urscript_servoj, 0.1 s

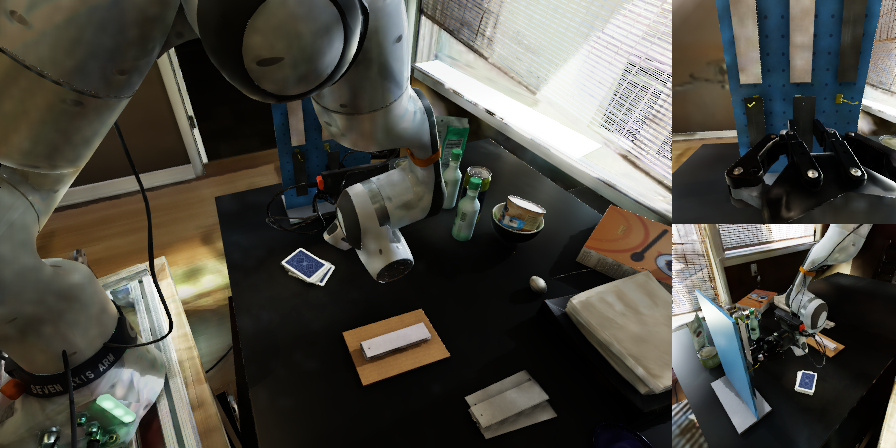R joints -20 47 20 -122 93 105 13, 533 253 155, 23 97 1, 97 -23 0, 31. Camera 160 -400 626, 37 66 -65, 86 -51 -2
servoj([-0.3518, 0.8154, 0.3423, -2.1228, 1.6314, 1.8377, 0.2294])
rq_move(167)

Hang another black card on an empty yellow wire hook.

servoj([-0.3434, 0.8242, 0.3465, -2.1132, 1.6347, 1.8483, 0.2278])
rq_move(255)
